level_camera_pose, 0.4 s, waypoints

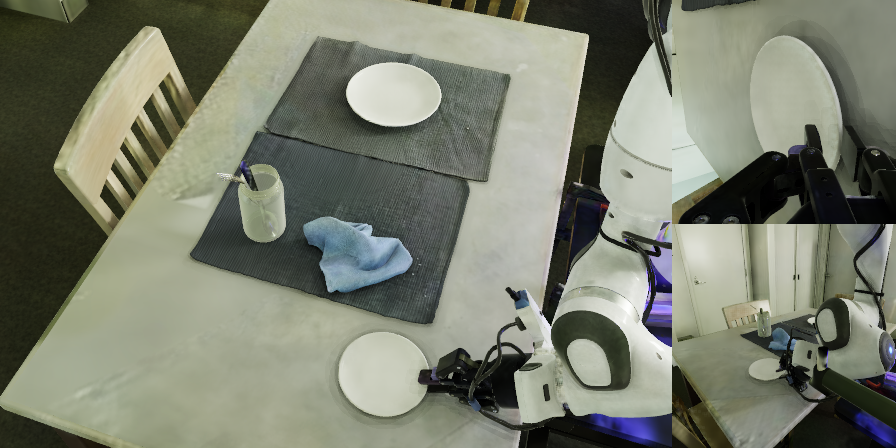R 144 951 457, -78 57 28, 54 82 -18, 22. Camera 977, 0 78 62, 100 0 0
R536738364422557528554582482022

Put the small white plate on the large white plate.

R535740364423559525556581481022
